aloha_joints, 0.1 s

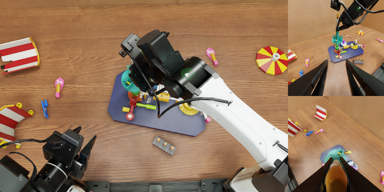R joints 41 95 90 -44 -4 -5, 335 59 256, 44 49 -75, 74 -67 0, 18. L joints 52 28 52 -97 65 73, 140 181 279, 79 -45 -41, -50 -86 -2, 43. Camera 30 36 886, 33 -1 -94, -2 -100 0
[0.915, 0.489, 0.915, -1.689, 1.134, 1.270, 0.47, 0.717, 1.656, 1.565, -0.766, -0.075, -0.087, 0.19]

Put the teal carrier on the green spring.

[0.915, 0.489, 0.915, -1.689, 1.134, 1.270, 0.47, 0.720, 1.641, 1.510, -0.718, -0.068, -0.088, 0.00]
